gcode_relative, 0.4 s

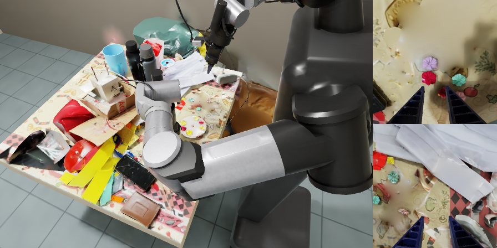R 340 -292 127, 27 0 -96, 1 -100 0, 34. L 371 114 44, 0 0 -100, -57 -82 0, 30. Camera 144 491 746, 23 -57 -79, -93 -36 -1

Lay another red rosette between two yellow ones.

T1 G91 G1 X0.0 Y0.0 Z0.0 A0.0 B0.0 C0.0 S34.1
T2 G91 G1 X1.2 Y8.5 Z-0.9 A0.0 B0.0 C-0.1 S29.4
